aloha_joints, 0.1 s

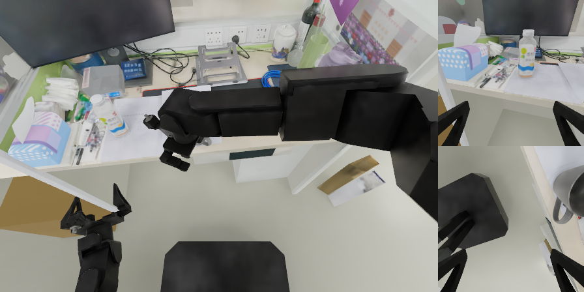R joints -62 1 95 -85 -65 -19 82, 467 101 173, 0 -1 -100, 93 -37 0, 99. L joints -28 -3 15 90 12 5 26, 375 365 98, 93 37 0, 37 -93 0, 99. Torso joints 20. Base. Camera 220 24 629, 50 0 -86, 0 -100 0
[-0.481, -0.045, 0.261, 1.578, 0.215, 0.079, 0.448, 0.99, -1.081, 0.023, 1.661, -1.485, -1.133, -0.327, 1.439, 0.99, 0.020, 0.000, 0.000, 0.000]

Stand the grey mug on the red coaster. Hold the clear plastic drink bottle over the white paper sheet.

[-0.480, -0.046, 0.260, 1.578, 0.215, 0.079, 0.448, 1.00, -1.081, 0.023, 1.661, -1.485, -1.133, -0.327, 1.439, 0.99, 0.020, 0.010, 0.003, -0.004]
